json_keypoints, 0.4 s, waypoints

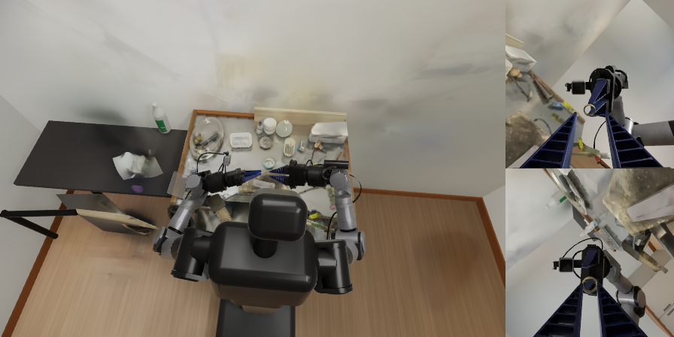R 382 -24 183, 20 92 -33, -65 -13 -75, 20. L 383 32 186, 25 -93 25, -71 -1 70, 40. Camera -190 26 1240, 49 3 -87, 8 -100 1
{"right": {"points": [358.1, -135.1, 222.7, 394.9, -21.8, 198.2, 369.2, -26.8, 168.5]}, "left": {"points": [353.0, 143.8, 155.8, 362.3, 31.5, 206.7, 404.7, 31.8, 164.8]}}

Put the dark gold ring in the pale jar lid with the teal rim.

{"right": {"points": [367.1, -136.0, 225.0, 391.8, -26.3, 181.4, 378.1, -33.3, 162.6]}, "left": {"points": [342.8, 192.2, 156.6, 361.0, 80.9, 207.5, 403.5, 84.7, 165.1]}}
